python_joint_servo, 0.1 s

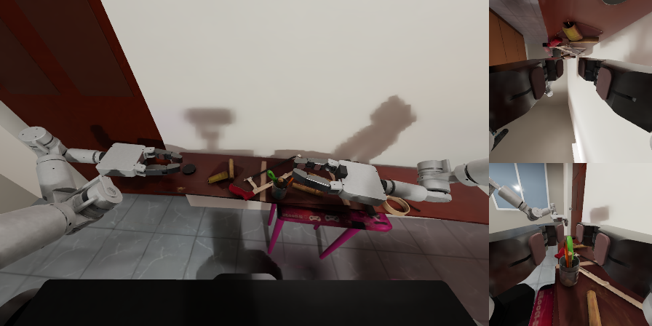R joints 11 56 -77 -79 69 -78 24, 478 -190 192, 29 96 0, 96 -29 -1, 37. L joints -137 -80 54 -64 -68 125 -102, 562 291 136, 8 -98 -20, 100 8 5, 42. Torso joints 97. Base. Camera 59 0 633, 71 0 -70, 0 -100 0
right.servo_j([0.195, 0.979, -1.341, -1.381, 1.206, -1.358, 0.419])
right.gripper.move(0.037)
left.servo_j([-2.387, -1.388, 0.939, -1.113, -1.181, 2.188, -1.778])
left.gripper.move(0.042)
torso.move(0.097)
base.move(0.000, 0.000, 0.000)

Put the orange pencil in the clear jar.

right.servo_j([0.218, 0.965, -1.360, -1.385, 1.195, -1.371, 0.433])
right.gripper.move(0.034)
left.gripper.move(0.048)
